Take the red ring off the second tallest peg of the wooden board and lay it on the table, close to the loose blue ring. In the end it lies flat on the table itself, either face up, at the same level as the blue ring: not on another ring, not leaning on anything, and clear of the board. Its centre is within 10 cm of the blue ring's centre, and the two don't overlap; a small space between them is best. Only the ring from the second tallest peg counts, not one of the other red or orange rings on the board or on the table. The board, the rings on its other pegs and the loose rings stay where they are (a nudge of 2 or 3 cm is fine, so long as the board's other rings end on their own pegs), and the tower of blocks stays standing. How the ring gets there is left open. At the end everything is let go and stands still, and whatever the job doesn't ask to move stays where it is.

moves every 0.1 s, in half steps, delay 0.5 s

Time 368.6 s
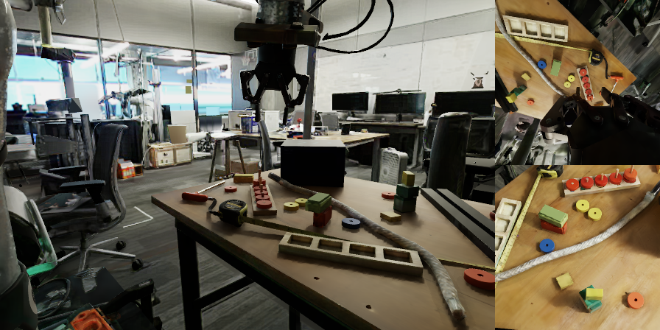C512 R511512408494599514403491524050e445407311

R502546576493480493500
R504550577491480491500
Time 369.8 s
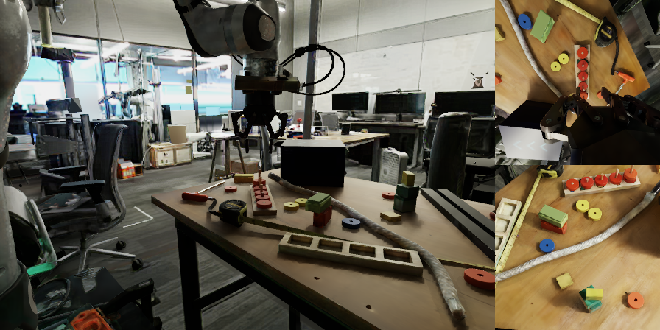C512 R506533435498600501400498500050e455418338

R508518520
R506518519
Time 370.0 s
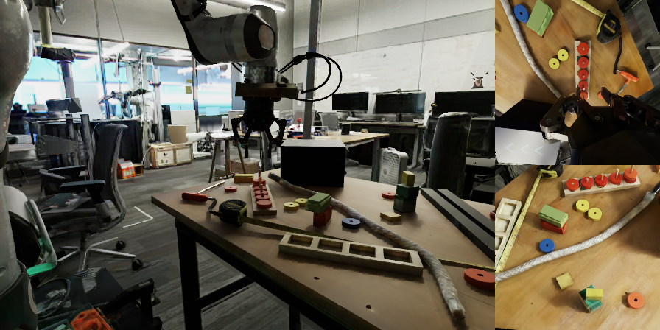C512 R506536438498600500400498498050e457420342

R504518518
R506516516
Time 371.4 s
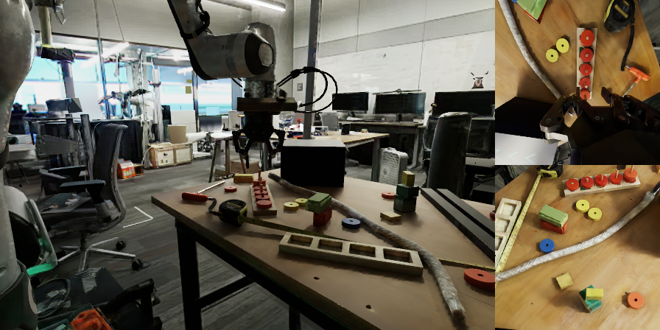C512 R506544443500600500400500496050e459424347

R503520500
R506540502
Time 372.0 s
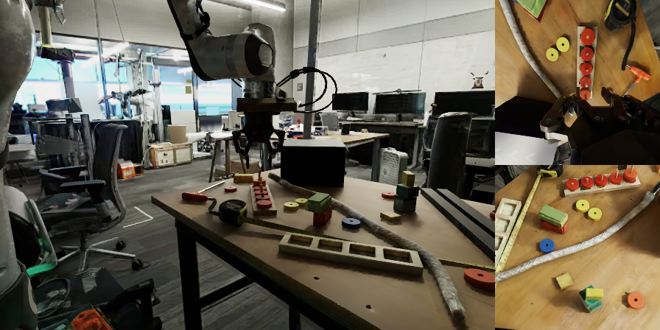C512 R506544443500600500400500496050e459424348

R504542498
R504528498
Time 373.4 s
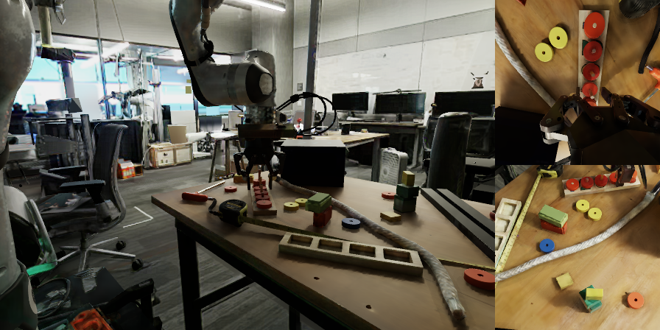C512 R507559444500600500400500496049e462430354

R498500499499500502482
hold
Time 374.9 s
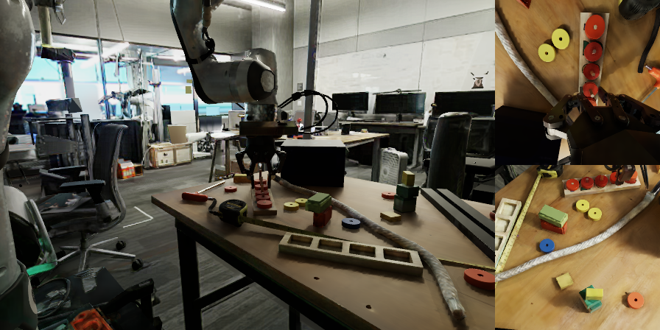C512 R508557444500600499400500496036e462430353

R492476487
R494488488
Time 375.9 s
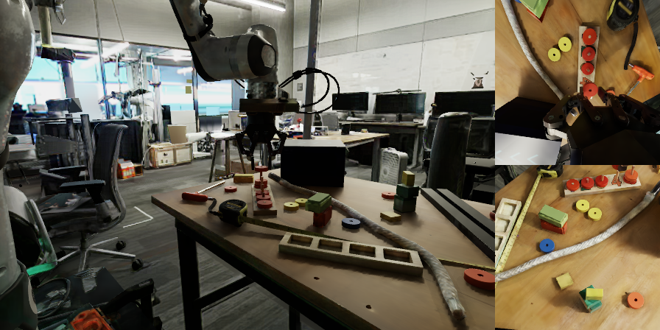C512 R508544444500600499400500497036e459425348

R500502503
R500502503
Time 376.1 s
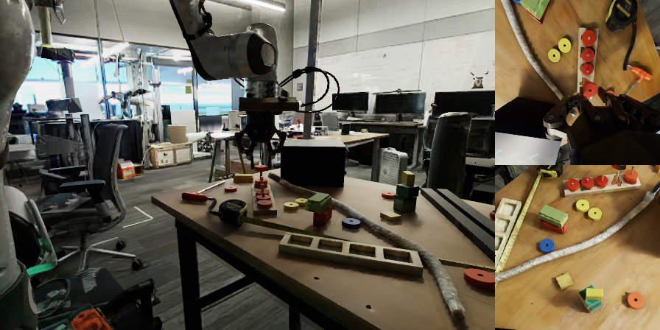C512 R508543443500600499400500497036e459424348

R500502503
R502502504
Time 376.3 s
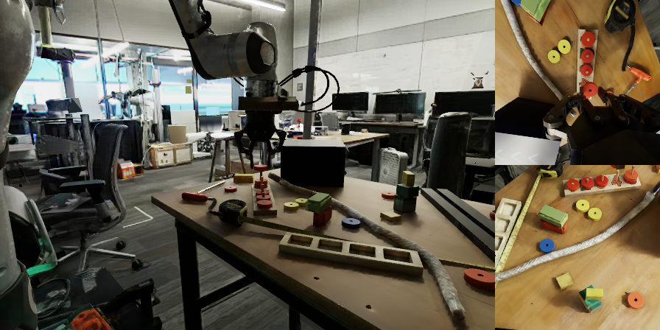C512 R507543442500600499400500497036e459424347

R502502504
R502502504
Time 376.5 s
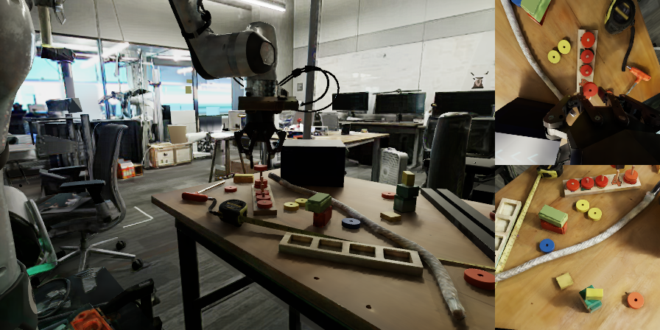C512 R507543442500600499400500496036e459424347

R499502504
R515502479
R531502453
R546502430
R554498415
R549494415
R545492414
R542492414
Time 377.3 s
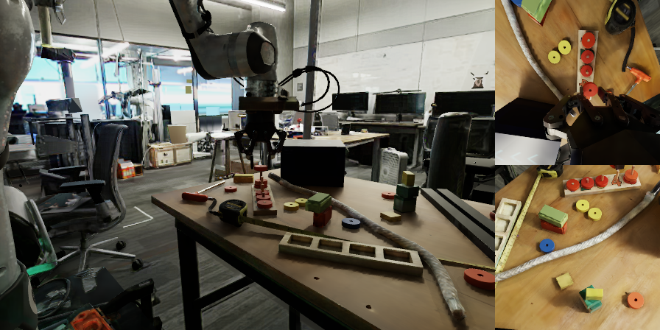C512 R508543441500600499400500496036e459424347

R541492416
R541492416
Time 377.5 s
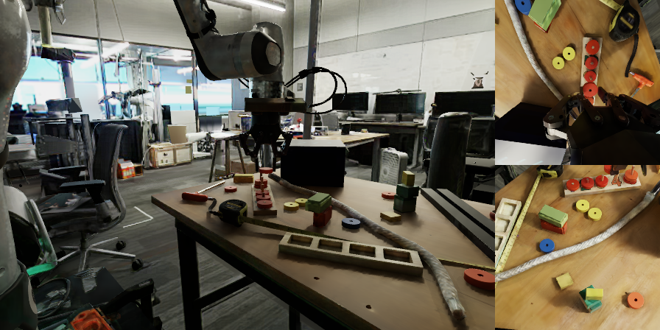C512 R512544436499600498400499496036e460423345

R544494416
R542494417
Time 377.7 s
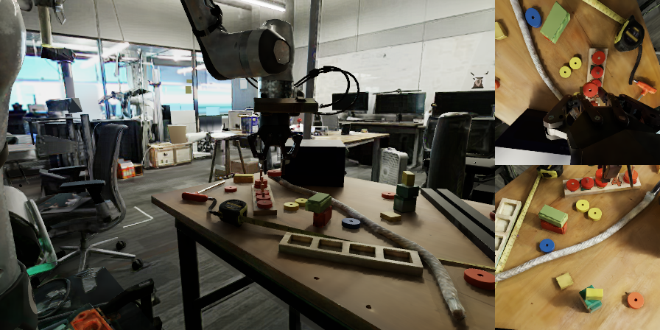C512 R517544430499600498400499496036e461422342

R542494417
R544494418
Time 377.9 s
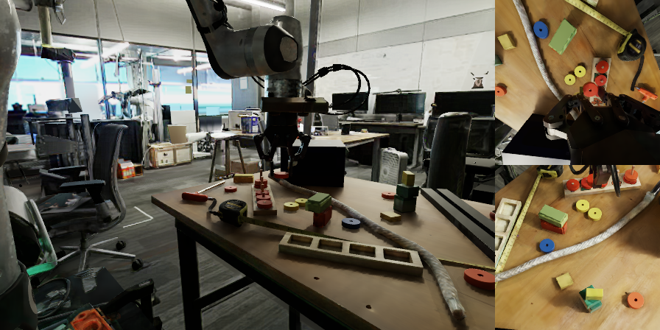C512 R520544424499600498400499496036e461420340

R543492420
R546494420
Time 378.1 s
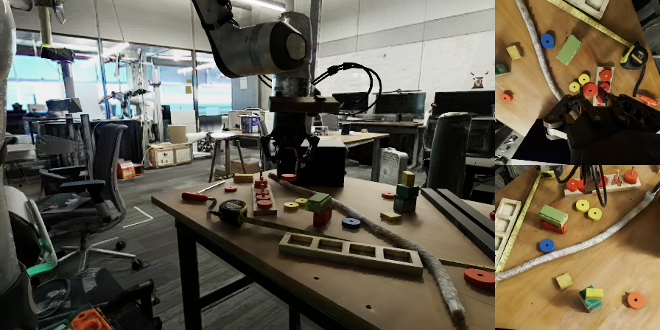C512 R524544417499600498400499496036e461419337

R546496420
R545500421
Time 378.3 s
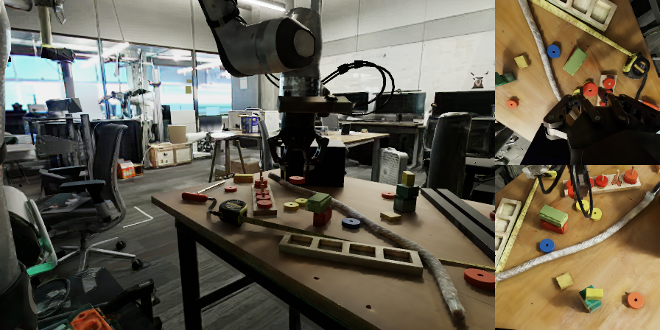C512 R528544411499600498400499496036e462418334

R545512424
R543522427
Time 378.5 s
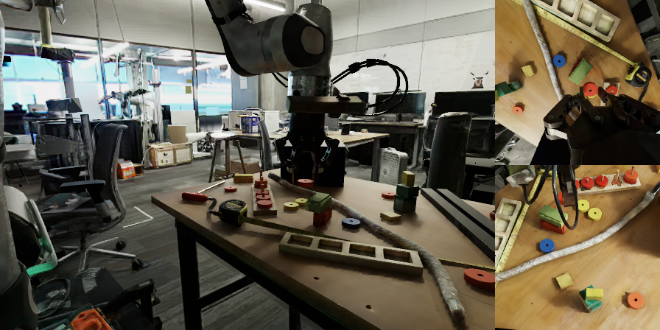C512 R531544405499600498400499496036e462417332

R542530432
R532544449
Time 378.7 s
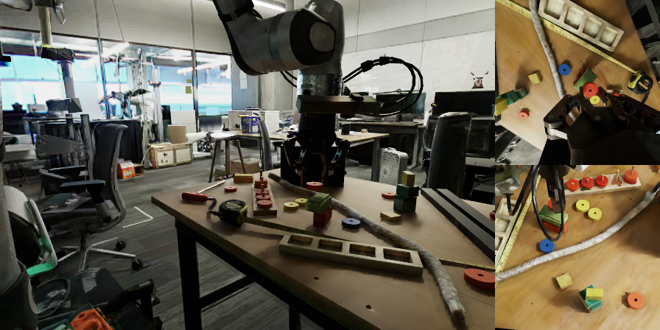C512 R535544398499600498400499496036e462416330

R525552469
R519558484
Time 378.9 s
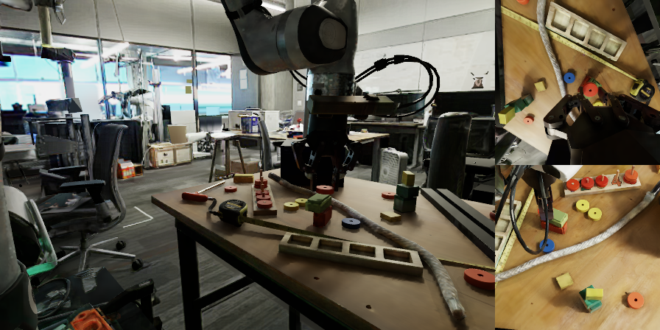C512 R539545392499600498400499496036e463415328

R516556494
R516548499
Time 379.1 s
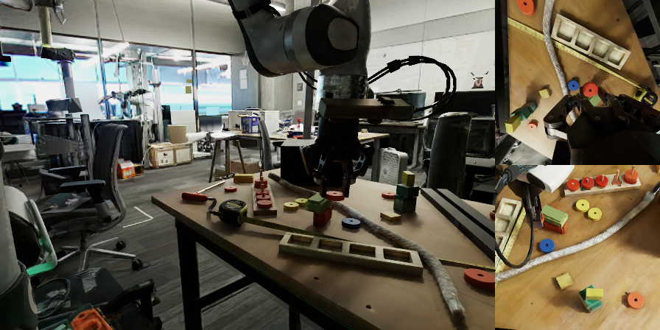C512 R542546386499600498400499496036e464415327

R513540502
R514532505
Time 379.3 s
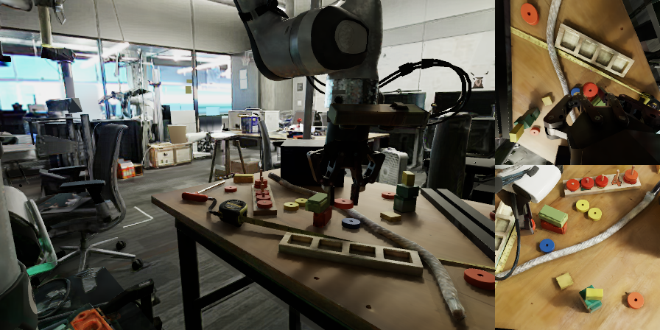C512 R544549381499600499400499496036e465416326

R513528507
R513526507
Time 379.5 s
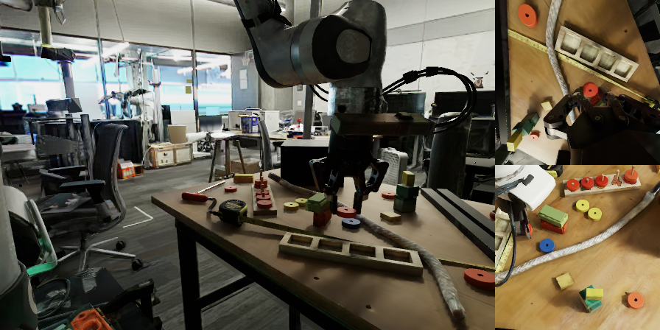C512 R545552379499600499400499496036e466416327

R511526508
R510528507
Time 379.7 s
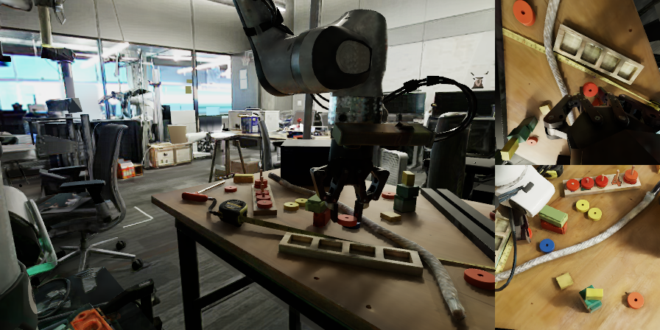C512 R545556379499600499400499496036e468418328

R510524507
R510518507
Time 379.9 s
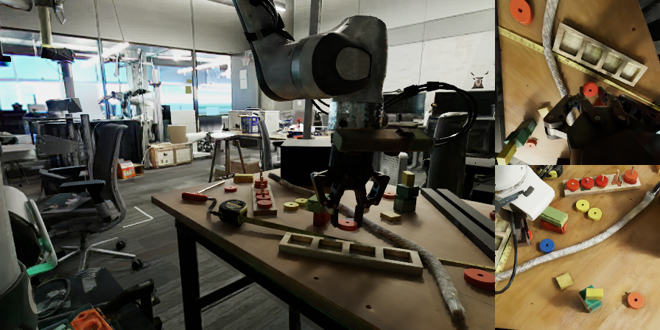C512 R545558378499600499400499496036e469418329

R510512510
R510508510
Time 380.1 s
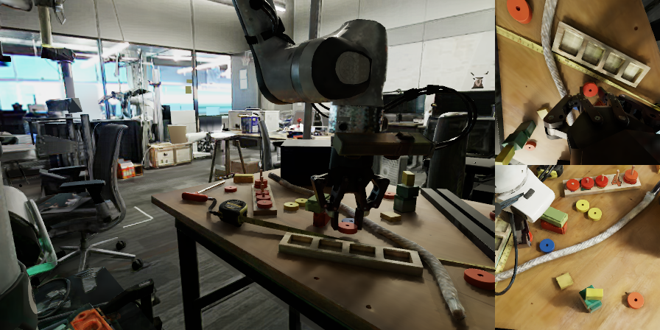C512 R545559378499600499400499496036e469419330

R510506510
R509506509
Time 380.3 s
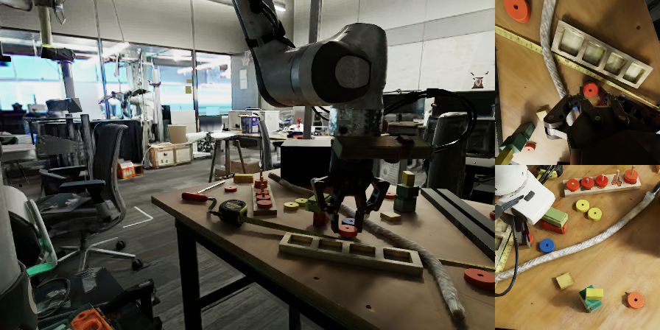C512 R545560378499600499400499496036e470419330

R508504506
R506504505
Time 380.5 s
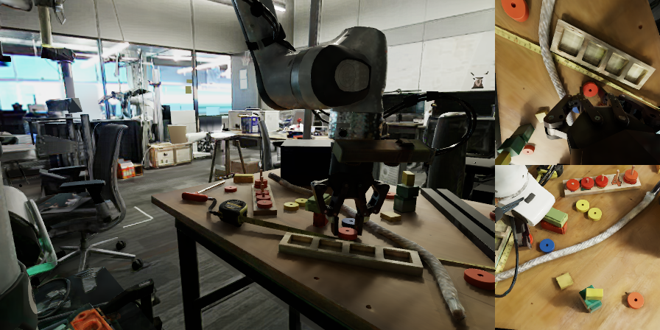C512 R545561378499600499400499496036e470420331

R505502504
R503502502
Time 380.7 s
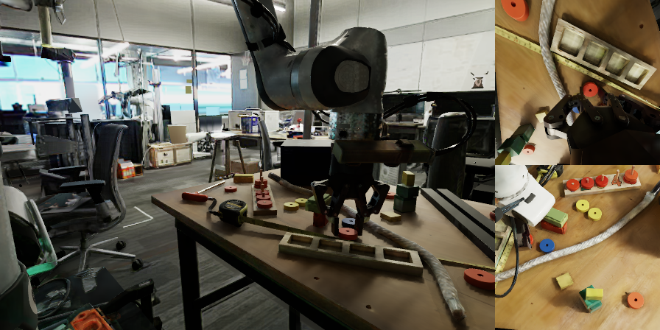C512 R545562378499600499400499496036e471420331

hold
hold
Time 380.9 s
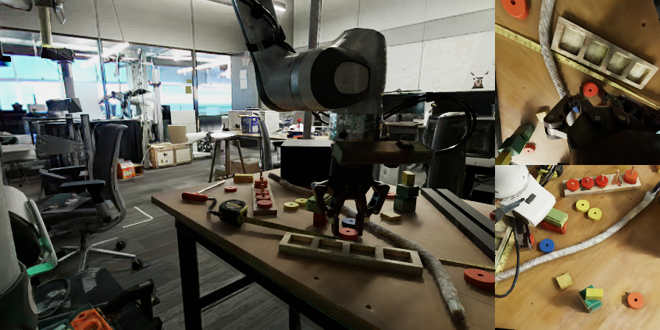C512 R546562379500600499400500496036e471420331

hold
hold
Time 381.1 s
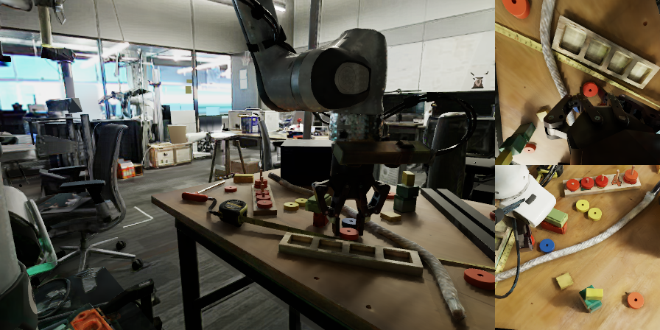C512 R546562379500600500400500496036e471420331

hold
hold
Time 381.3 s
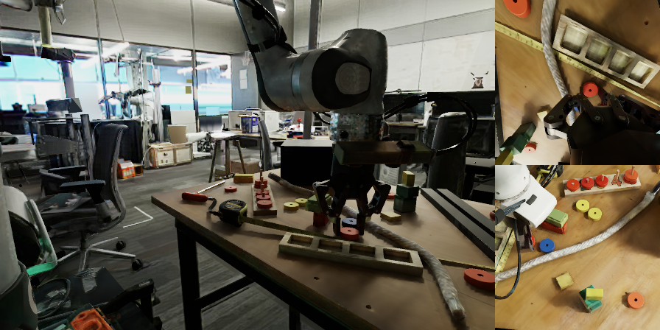C512 R547562379500600500400500496036e471420331

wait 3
R498502499500500500514
R498502499500500500513
R498502499500500500513
R498500499500500500506
R502494501
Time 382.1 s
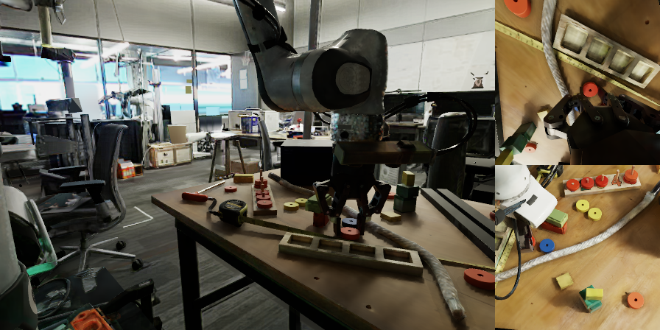C512 R547562380500600500400500496036e471420332

R502494501
R502494501
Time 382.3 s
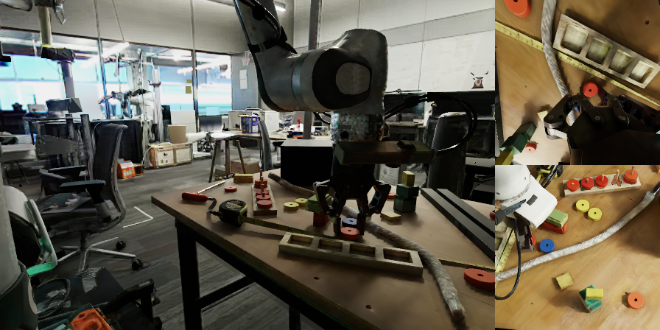C512 R547562379500600500400500496039e471421332

R502494501
R502494501
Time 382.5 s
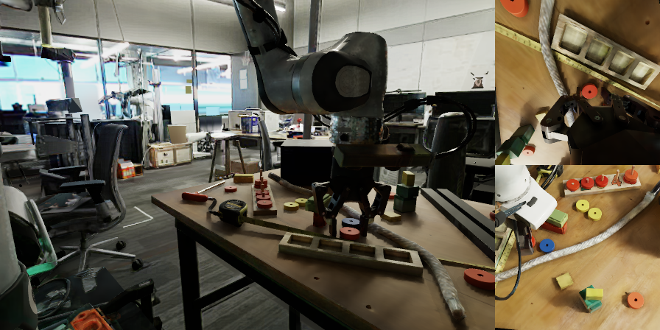C512 R546563379499600499400499496049e472421332

R502494501
R500494500
R498480499
R498464499
R497438498
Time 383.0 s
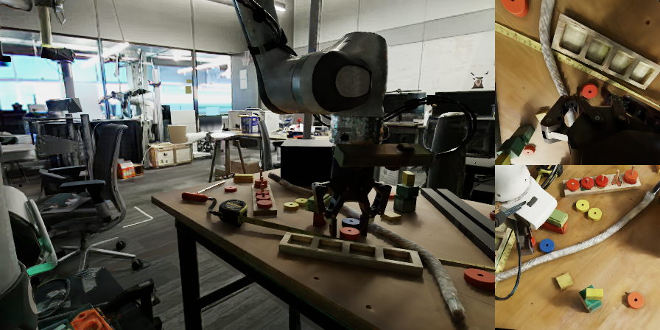C512 R546563379500600499400500496049e472421332

R494416495
R490396493499500502532
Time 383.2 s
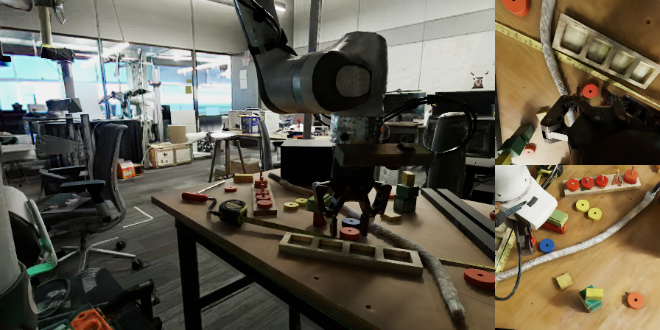C512 R547563379500600499400500496049e472421332

R489386487498500503532
R490414483496500502530
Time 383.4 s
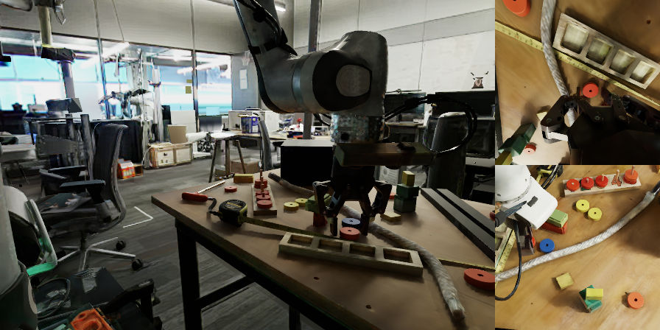C512 R547562380500600500400500496049e471421332

R488446482494502501521
R490476480492502501512
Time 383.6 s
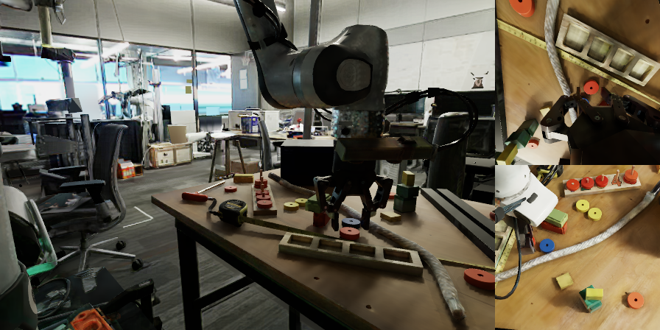C512 R548559381501600501400501496049e470420330

R488496482492502501500
R488502482492502501500
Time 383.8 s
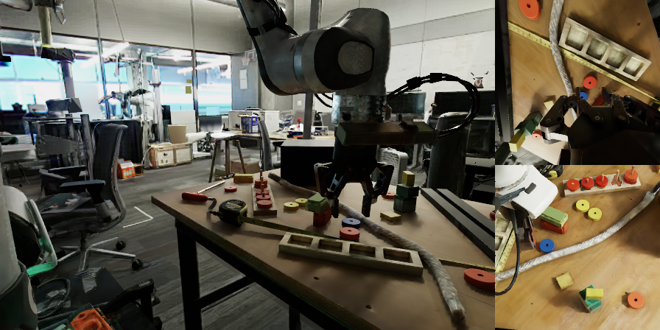C512 R548552382501600502400501496055e468417328

R490502483492502501500
R491500486494502501500
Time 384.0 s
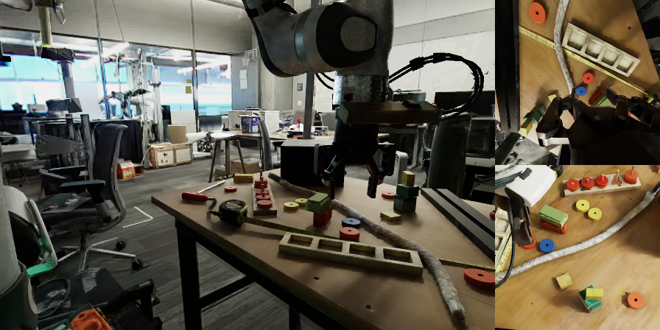C512 R548545382501600503400501496073e465415325

R493498493
R495496496
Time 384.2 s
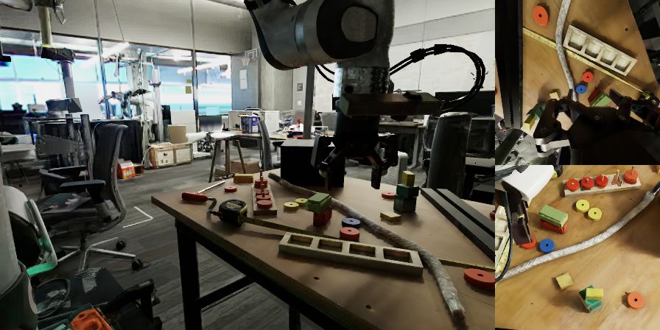C512 R548543382501600504400501496081e464414324

R496496499
R497496500
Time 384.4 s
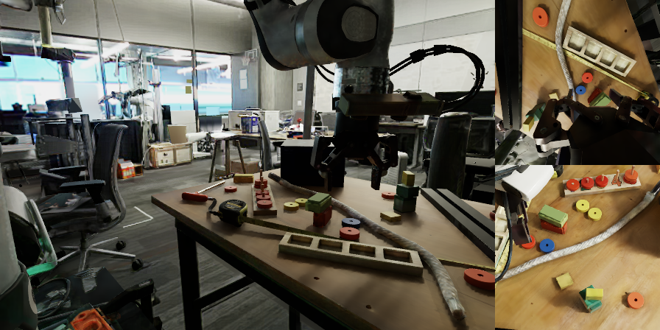C512 R547543381500600502400501495081e464414324

R498496499
hold
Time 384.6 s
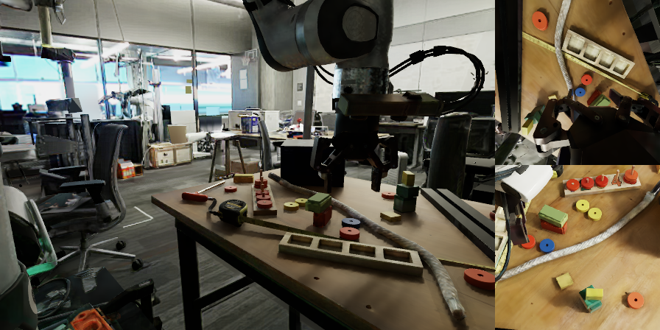C512 R547544380500600501400500496081e464414324

hold
hold
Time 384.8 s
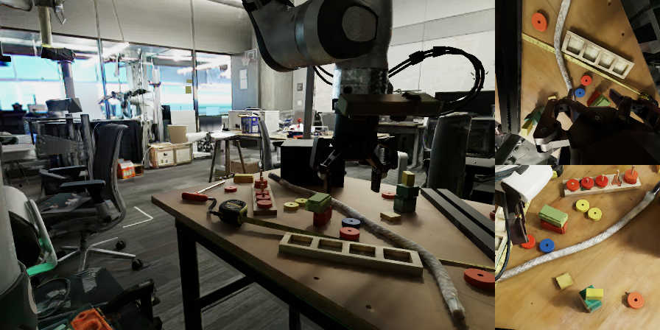C512 R547544379500600500400500496081e464414324

hold
hold
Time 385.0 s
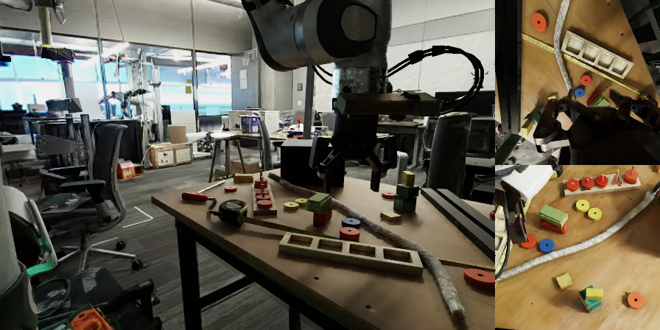C512 R546544380500600500400500496081e463414324

hold
hold
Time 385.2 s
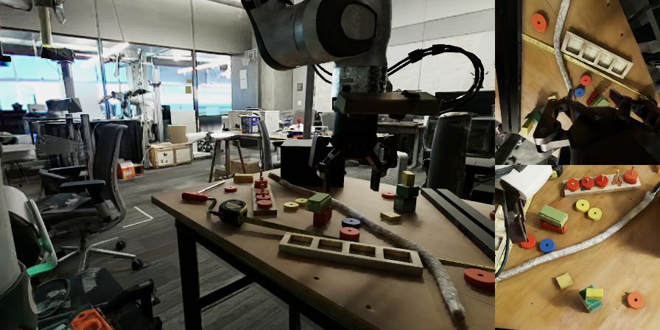C512 R546543379500600500400500496081e463414323

hold
hold
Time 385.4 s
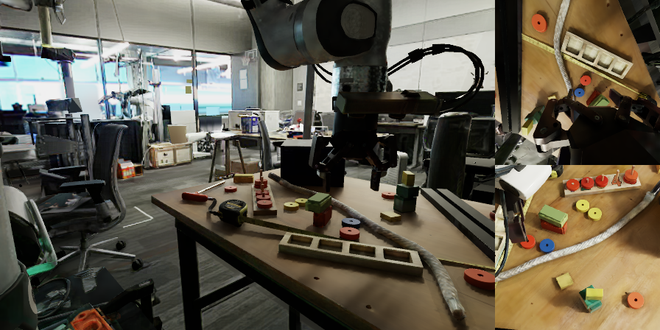C512 R546543379500600500400500496081e463414323

hold
hold
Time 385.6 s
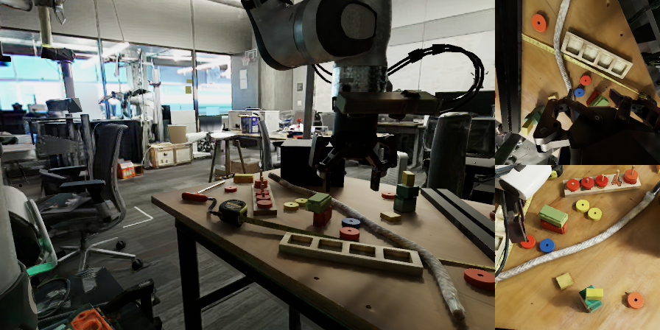C512 R546543379500600500400500496081e463414323

hold
hold
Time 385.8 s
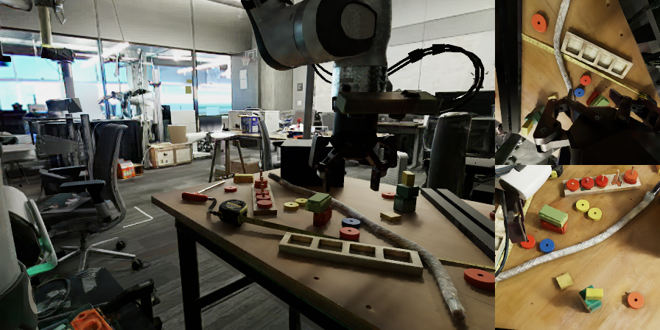C512 R546543379500600500400500496081e463414323

hold
hold
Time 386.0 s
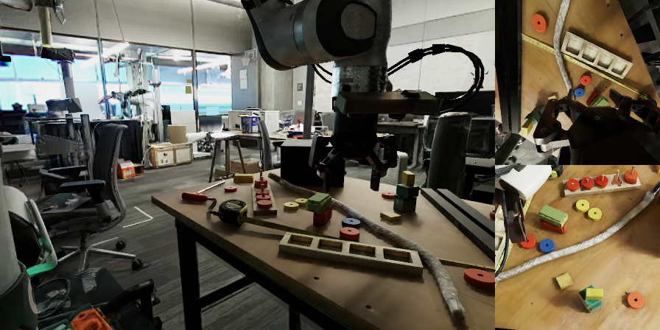C512 R546543379500600500400500496081e463414323

done
